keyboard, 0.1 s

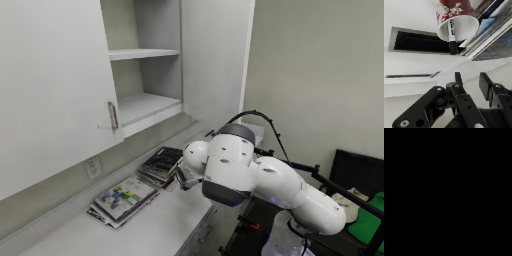R -1 648 974, -1 61 79, -98 -17 12, 30. Camera 866, 0 42 91, 100 0 0

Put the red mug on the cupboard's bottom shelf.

> d5 f14 w3 k1 e1 z2
